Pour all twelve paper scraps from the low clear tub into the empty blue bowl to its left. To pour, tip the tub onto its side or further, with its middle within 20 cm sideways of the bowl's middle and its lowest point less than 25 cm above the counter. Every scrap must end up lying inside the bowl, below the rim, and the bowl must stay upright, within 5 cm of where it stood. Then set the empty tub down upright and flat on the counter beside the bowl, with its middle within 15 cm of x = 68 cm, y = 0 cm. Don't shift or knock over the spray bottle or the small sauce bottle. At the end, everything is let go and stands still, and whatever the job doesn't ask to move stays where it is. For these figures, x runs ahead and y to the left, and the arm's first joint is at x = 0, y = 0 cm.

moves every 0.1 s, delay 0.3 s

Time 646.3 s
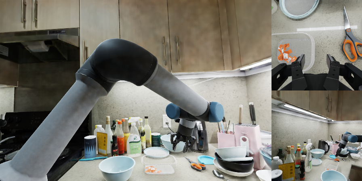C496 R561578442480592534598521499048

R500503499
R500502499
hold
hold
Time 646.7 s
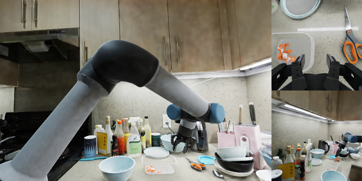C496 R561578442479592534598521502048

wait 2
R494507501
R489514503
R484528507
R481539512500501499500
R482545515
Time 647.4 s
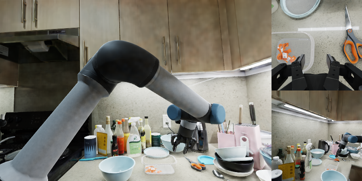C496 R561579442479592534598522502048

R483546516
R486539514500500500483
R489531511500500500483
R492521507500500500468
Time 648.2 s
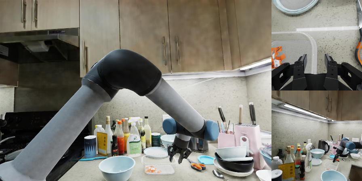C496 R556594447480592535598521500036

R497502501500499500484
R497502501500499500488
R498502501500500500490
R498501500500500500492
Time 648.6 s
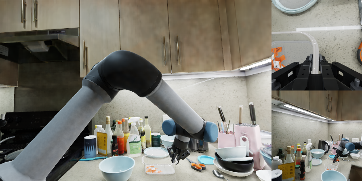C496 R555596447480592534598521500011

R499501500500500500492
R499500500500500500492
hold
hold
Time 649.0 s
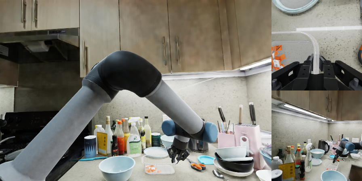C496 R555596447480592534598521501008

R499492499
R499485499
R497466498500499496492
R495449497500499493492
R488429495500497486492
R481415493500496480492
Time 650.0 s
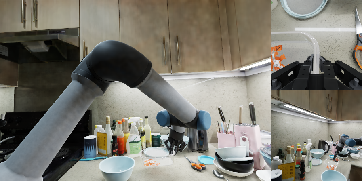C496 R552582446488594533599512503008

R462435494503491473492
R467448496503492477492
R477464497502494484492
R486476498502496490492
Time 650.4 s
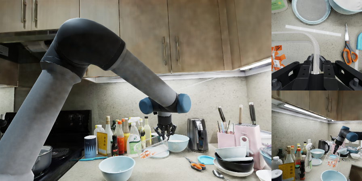C496 R542561445509594534599486510008

R493485498501498494492
R497490499501499497492
R499493499
R500494499
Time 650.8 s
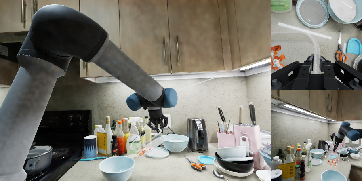C496 R536552444521591536595472515008

R500495499
R501496500
R501498500
hold
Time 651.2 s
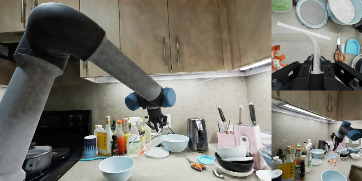C496 R535551444522590537594470516008

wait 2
R494494500500498496492
R487487501501496491492
R470476500503492480492
R455467499505488471492
R436462495509484462492
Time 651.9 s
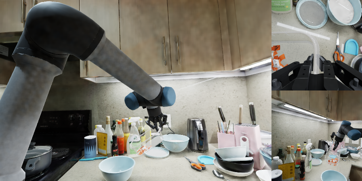C496 R535550444523590537594469516008

R422459492512482455492
R412463485515481450492
R405468479517482448492
R402476470520483447492
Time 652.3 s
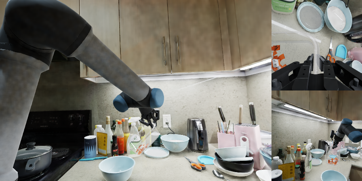C496 R526543444538582543583449523008

R401483464522485447492
R402490457524488447492
R404496453526490446492
R423499459521493457492
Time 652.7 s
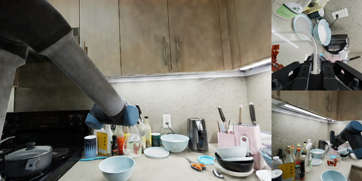C496 R505535441560553560550417524008

R426502458522495458492
R428505457522497458492
R435507460521499461492
R441509463519500465492
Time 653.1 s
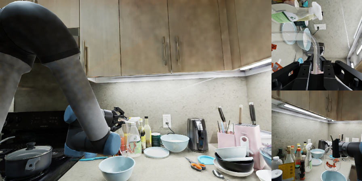C496 R486532434567518572514402511008

R453509469516500471492
R463508476512500477492
R475506484508500485492
R485505491505500491492
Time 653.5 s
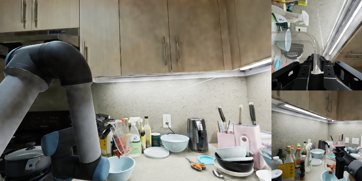C496 R471532425566483574481402494008

R491504495502500495492
R496503498
R498503499
R499503500
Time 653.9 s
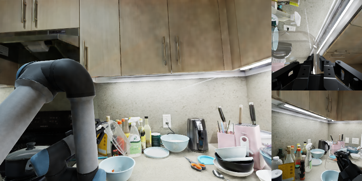C496 R464533421562467571467407486008

R499502501
R499502501
hold
hold
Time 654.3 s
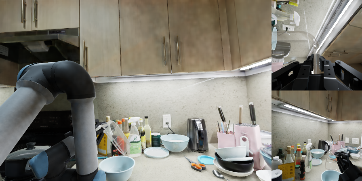C496 R463534420561466571465407486008

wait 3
R507495504498500505492
R514491508495501510492
R531484517490502520492
R546478524486504528492
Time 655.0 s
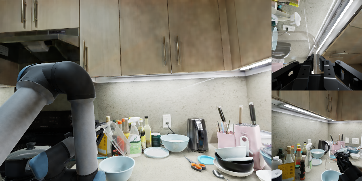C496 R463534420561466571465407486008

R565478532482507537492
R579480536479509543492
R590488536479512547492
R598495536479515550492
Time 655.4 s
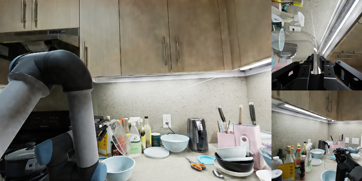C496 R469531425566480573478403493008

R605504533480517553492
R611512530480519556492
R615522524482521558492
R618531519483522560492
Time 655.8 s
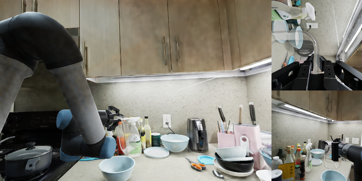C496 R486528434571514569510401509008

R617542512485523561492
R613550506487523561492
R604560500489522560492
R594567496492521558492
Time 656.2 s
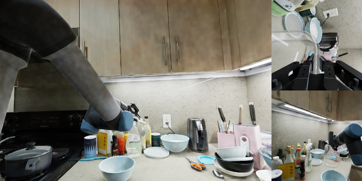C496 R509533442566551555549415519008

R580576495494518556492
R570582495496516554492
R558589497498513552492
R549594499499511551492
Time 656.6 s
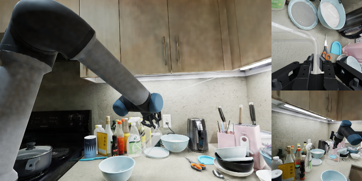C496 R534547444540583539586452514008

R537591501500508544492
R529586503500506538492
R521573503500504526492
R516562503500502516492
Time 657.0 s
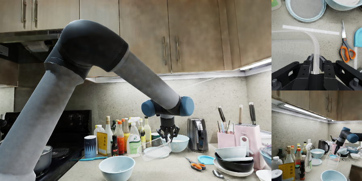C496 R549569443504594533600494505008

R511548502500501509492
R508538501500501504492
R506527500
R504520500
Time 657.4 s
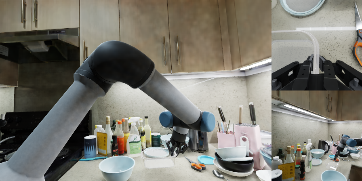C496 R554587445482592534598519501008

R504512499
R503508499
R502505498
R502503498
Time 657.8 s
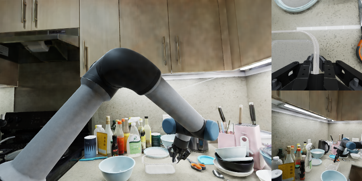C496 R555594445480592534598521501008

R501503498
R501502498
R501502498
R501502498
R501502498
R500502499
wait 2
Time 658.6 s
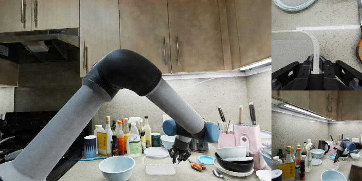C496 R556596445480592534598521500008

hold
R500500499500500501527
R500500499500500501527
R500497498500500501540
R501494497500500500540
R504482493500499500540
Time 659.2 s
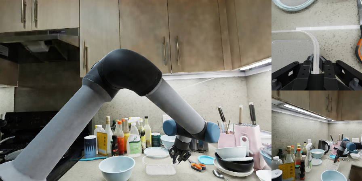C496 R556596445480592534598521500008

R506469489500499500540
R509455485500499500540
R512444482500500499537
R511445483500500499533
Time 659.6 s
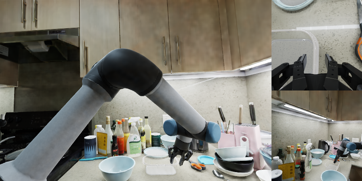C496 R556595444479592534598522500045

R510449485500500499523
R508460490501500499509
R506470493
R504479497
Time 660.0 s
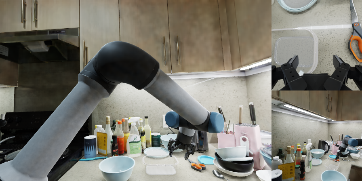C496 R558585440479592534597522500080

R502485499
R501488501
R501490501
R501492501
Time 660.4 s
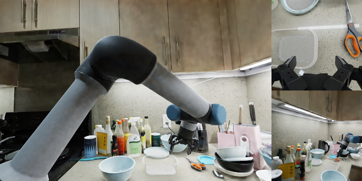C496 R560579437479592534597522500085

R501494501
R500497501
hold
hold
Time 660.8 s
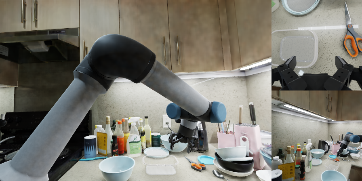C496 R560577437479592534598522500085

hold
hold
hold
hold
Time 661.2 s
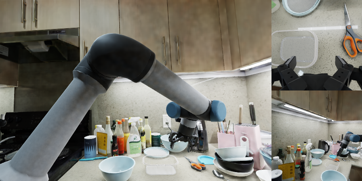C496 R560576437480592535598521500085

hold
hold
hold
hold
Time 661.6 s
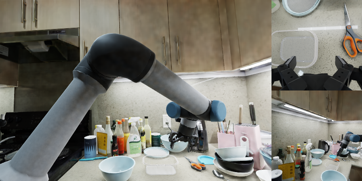C496 R560576437480592535598521500085

hold
hold
hold
hold
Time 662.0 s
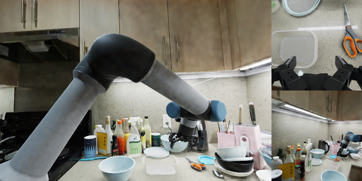C496 R560576437480592535598521500085

hold
hold
hold
hold
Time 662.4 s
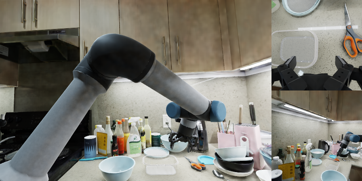C496 R560576437480592535598522500085

done
